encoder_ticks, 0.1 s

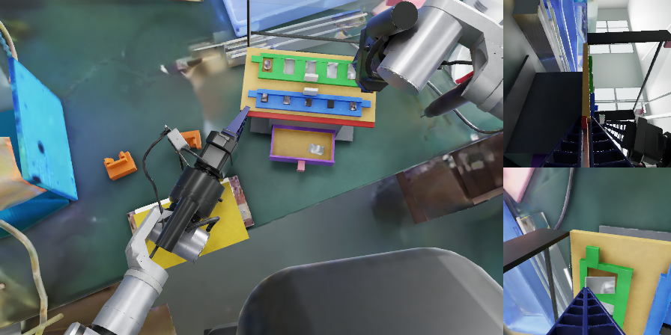R joints -63 -57 54 -89 -58 69 60, 519 -233 143, 39 -5 -92, -90 22 -39, 1. L joints -16 18 -35 -72 10 -23 -9, 468 -1 106, 82 -57 0, 0 0 100, 8. Camera 152 36 919, 24 -4 -97, -15 -99 0
1335,1399,2658,1032,1390,2835,2730,1,1867,2256,1646,1232,2165,1784,1951,8

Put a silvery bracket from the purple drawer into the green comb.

1340,1393,2658,1025,1391,2834,2733,0,1867,2256,1646,1232,2165,1784,1951,0
